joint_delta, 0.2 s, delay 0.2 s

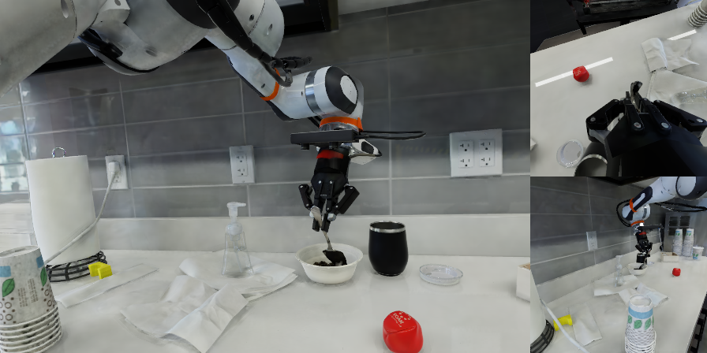R joints -2 47 -14 -65 8 82 -6, 605 -113 149, -50 9 -86, 16 99 0, 13. Camera -14 -311 328, 88 45 -11, 45 -89 -7

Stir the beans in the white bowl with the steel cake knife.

R542473507451446531423487
